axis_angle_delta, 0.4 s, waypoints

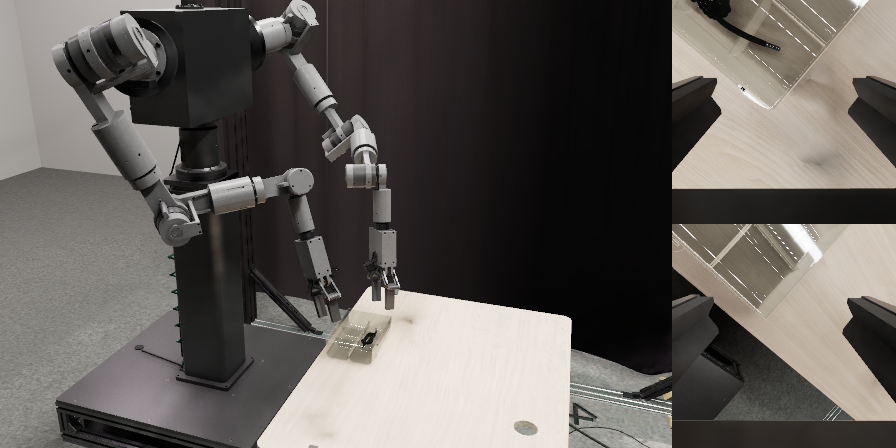R 354 -116 108, 33 -13 -94, 67 -67 33, 72. L 443 52 80, 9 -19 -98, -62 76 -20, 74. Camera 849 -1408 860, -33 88 -34, 94 35 0

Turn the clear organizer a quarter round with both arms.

right position: 0.0 0.0 0.0; rotation: -0.61 -0.19 0.77 0.1; gripper: 7.4
left position: 1.7 -0.9 0.8; rotation: -0.69 0.31 0.66 7.3
